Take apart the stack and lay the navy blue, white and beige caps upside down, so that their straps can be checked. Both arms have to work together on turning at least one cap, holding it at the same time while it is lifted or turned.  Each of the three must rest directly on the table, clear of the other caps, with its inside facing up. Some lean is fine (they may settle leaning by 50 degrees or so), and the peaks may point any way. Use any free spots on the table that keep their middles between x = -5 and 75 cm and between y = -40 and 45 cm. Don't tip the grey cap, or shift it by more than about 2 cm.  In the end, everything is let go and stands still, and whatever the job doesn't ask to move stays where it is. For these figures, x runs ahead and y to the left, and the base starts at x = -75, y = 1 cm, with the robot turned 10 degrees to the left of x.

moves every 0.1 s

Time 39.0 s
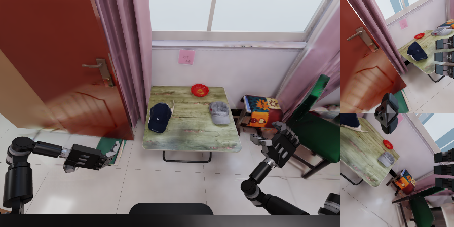C550 R621687372481575564402492480114e617649263 L395697355468532589595505532114e383648264 E500548

R496503497499501502500 L503501501499498499500
R490508493498502504500 L506502501498496499500
R488509492498502505500 L507502501498496498500
R487510492497502505500 L507502502498496498500
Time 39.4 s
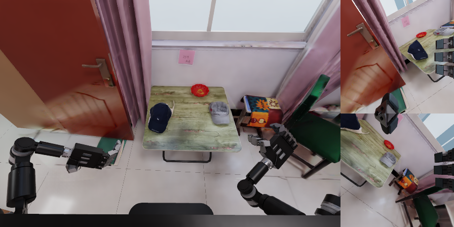C550 R619688371478575563403487482114e615649263 L397698355465535587593504536114e385649264 E500548

R488509492497502505500 L507502502498496499500
R488509492498502505500 L507502502499496499500
R489509493498501504500 L506502501499497498500
R489508493498501504500 L506502501498497498500
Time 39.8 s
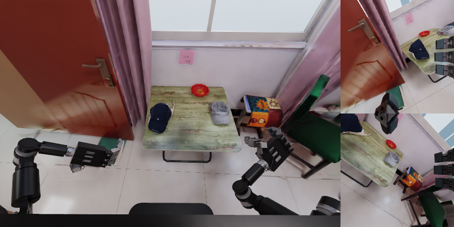C550 R614691368475575561403479486114e610649261 L400699356460539583590502543114e389649264 E500548

R489509492497502504500 L506502502498496499500
R488509491497502504500 L507502502498496499500
R488509492498502505500 L507502501498496498500
R488509492498502505500 L507502502498496498500
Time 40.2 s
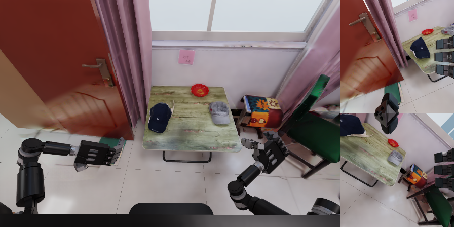C550 R609694365471575560405472490114e606649260 L402700357455544578587502549114e393649265 E500548

R487509492498502505500 L507502502498496499500
R489508492498502504500 L506502502499496499500
R490508492497502504500 L506502501499496499500
R489509492497502504500 L507502501498496498500
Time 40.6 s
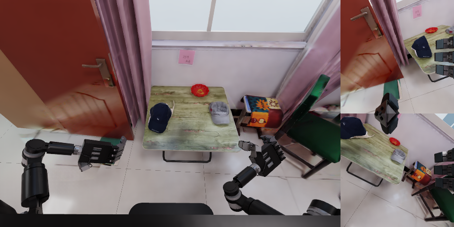C550 R606697363469575559406466494114e603649259 L404701357452546574584501554114e396649265 E500548

R488509492498501505500 L507502502498496498500
R487509492498501505500 L506501503498496499500
R488509492497502505500 L506502502498496499500
R488509492497502505500 L507502502499496498500
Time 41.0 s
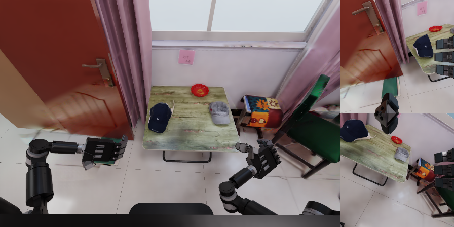C550 R601700360465574557409458498114e598649258 L407702358448551569580501560114e400649266 E500548

R489508492498502504500 L506502501499496498500
R489508492498502504500 L506502501498496499500
R488509492498502504500 L506502502498496499500
R488509492498502504500 L506502503498496499500
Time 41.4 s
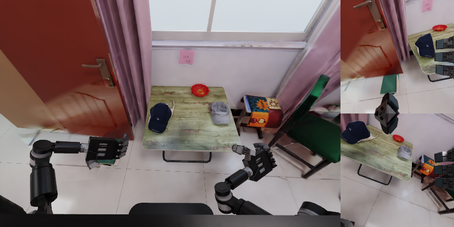C550 R597703357462573556412453502114e594648258 L409703359444554563575501566114e404649266 E500548

R488508492497502505500 L507502502498496498500
R488508492497502505500 L507501502499496498500
R488509491498502505500 L507502502498496499500
R489508492498501504500 L505502502498497499500
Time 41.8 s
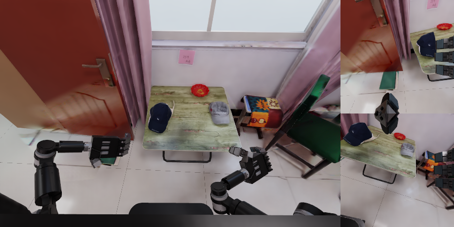C550 R593706355459572556416447507114e591647257 L412704360442558557571501570114e407648266 E500548

R489508492498501504500 L505501502499496499500
R488508492498502505500 L506502501499496499500
R488508492497502505500 L507503501498496498500
R488509491497502504500 L506502502498495498500
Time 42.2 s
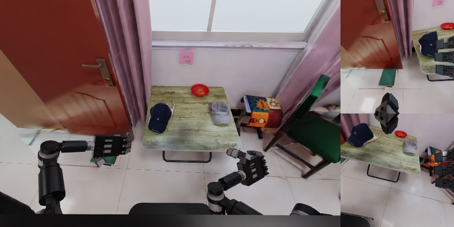C550 R589708352456571555420441511114e587646257 L414705360440561552566501575114e411647267 E500548

R488509491498502504500 L506501502498496499500
R487508491498502505500 L507502502498496499500
R489507492498501504500 L506501502499496499500
R489508493498501504500 L505501502499496498500
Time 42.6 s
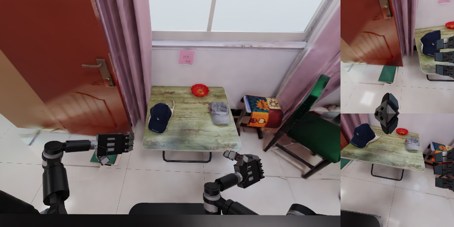C550 R585711350453569555423437514114e584645256 L416706361438564546562502579114e414647267 E500548

R489509492497502505500 L506502502498496498500
R488508491497502505500 L506502502498496499500
R488508491498502505500 L506502502498496499500
R488509492498502505500 L506502502498496498500
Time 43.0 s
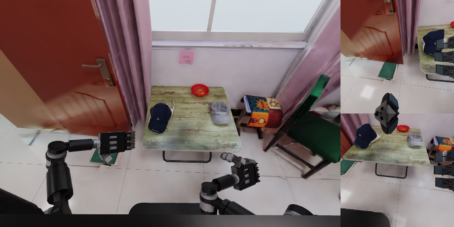C550 R580714347449567554430432519114e581644256 L419707362437568539556503583114e417646268 E500548

R488509491497502504500 L506501502498496498500
R489507492497501504500 L506501502499496499500
R489507492498501504500 L506502502499496499500
R489508492498502504500 L506502502498496499500
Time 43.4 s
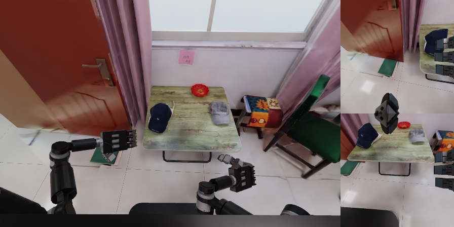C550 R576717345447566553435428523114e578643256 L421708362437570533550505586114e421645268 E500548

R487509491497502505500 L506501503498496499500
R487508491498502505500 L506502502498496498500
R488508491498502505500 L506502502498496498500
R488508491497502505500 L506502502498496499500
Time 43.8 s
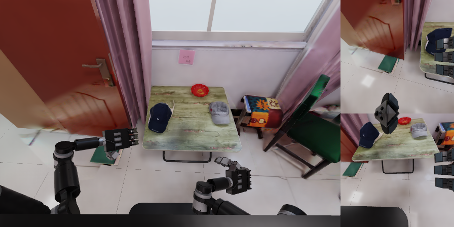C550 R572720342444563554440424527114e576642256 L424709363437573527545506589114e423643269 E500548

R489507492498501504500 L505501502499496499500
R489507492498501504495 L505501502499496499500
R489508491497502504495 L505502502498496499500e501500498
R488509491498502505500 L506502502498496499500e499501498
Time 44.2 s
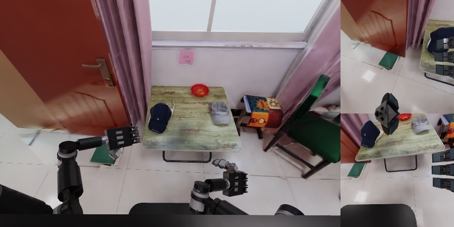C550 R567723340441561553447421532110e573641256 L426709364437576519538508592114e426642270 E500548

R488508491498502505500e499500502 L506502502499496499500
R488508491497502504500e498500503 L506502502498495498500
R489508492497502504500 L506501502498495498500
R489507492498501504500 L505501503499497499500
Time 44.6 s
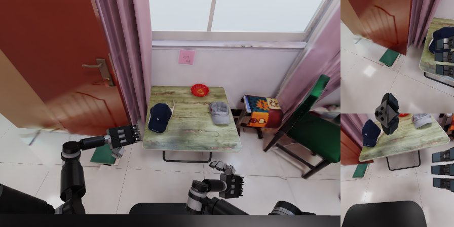C550 R563725337439558554454419536110e572640258 L429711364438578513532510594114e428642270 E500548

R489508491498501504500 L505502502498497499500
R489508491498502505500 L505502502498496499500e499501498
R488508491498502505500 L505501503499495499500e498502496
R488508491497502505500 L506501503499495498500
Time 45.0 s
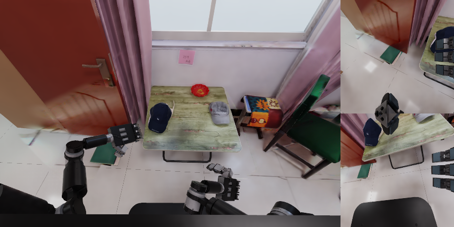C550 R559728335437555554461417539110e571640257 L431711366440580506526512596114e428641270 E500548

R488508491497502505500 L506502502498496498500
R488508491498502505500 L506502502498496499500
R490507491498501504500 L504501502498496499500
R490507492498501504500 L505501501498496499500e497502498
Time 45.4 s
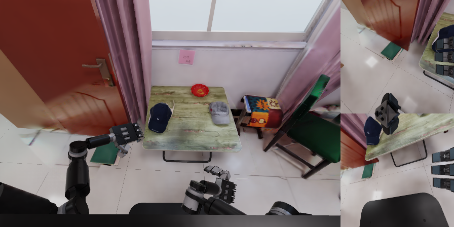C550 R554731332434552554468416543110e569639258 L433712366442582499520515597114e431640270 E500548

R489508491498502504500 L505502502499496499500e496502497
R488508490497502504500 L505502503499496499500
R488507491497502505500 L506502502498496499500
R488508491498502505500e501501502 L506502502498496498500
